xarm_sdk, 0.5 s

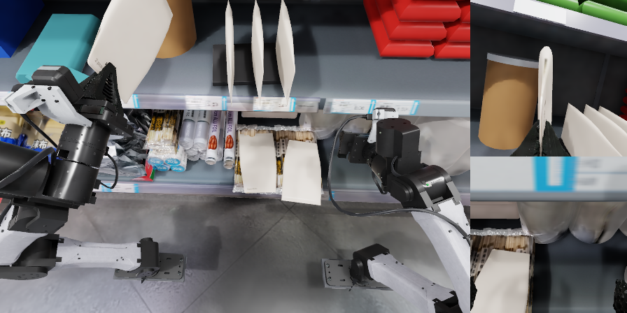R 279 -257 310, 84 0 -55, -2 -100 -2, 94. L 172 243 615, 95 -16 28, -21 -96 17, 2. Camera -148 39 915, 51 3 -86, 4 -100 -1
right.set_servo_cartesian([279.3, -256.8, 309.7, -177.6, -56.8, -2.9])
right.set_gripper_position(850)
left.set_servo_cartesian([171.8, 243.4, 615.3, 31.4, -71.2, 137.9])
left.set_gripper_position(21)

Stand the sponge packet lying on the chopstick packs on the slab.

right.set_servo_cartesian([279.3, -256.8, 309.7, -177.6, -56.8, -3.0])
left.set_servo_cartesian([192.3, 201.6, 609.1, 12.7, -75.4, 166.7])
left.set_gripper_position(0)
